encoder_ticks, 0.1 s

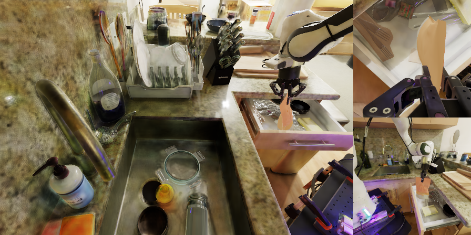R joints -17 17 4 -123 -11 123 -114, 478 -144 199, -29 -9 -95, -91 -28 30, 20. Camera 277 616 650, 58 -45 -68, -59 -81 3
1852,2239,2096,654,1919,3452,754,20

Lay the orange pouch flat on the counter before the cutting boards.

1853,2233,2097,651,1917,3445,760,0
